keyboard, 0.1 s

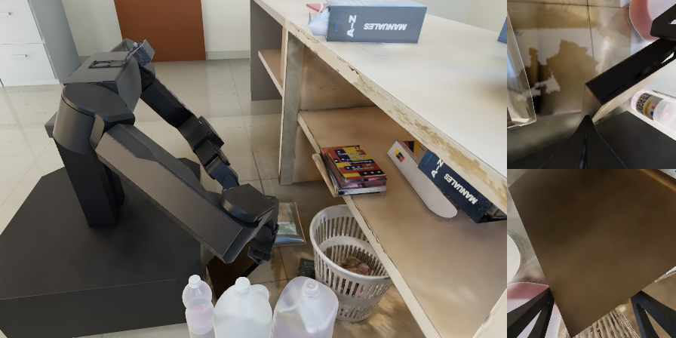R 28 779 681, -5 98 19, 28 -17 95, 78. L -53 784 789, 16 89 -44, 1 -44 -90, 0. Camera 573, 0 56 83, 100 0 0

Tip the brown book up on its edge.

R> a1 r1 s1 x4 L> a1
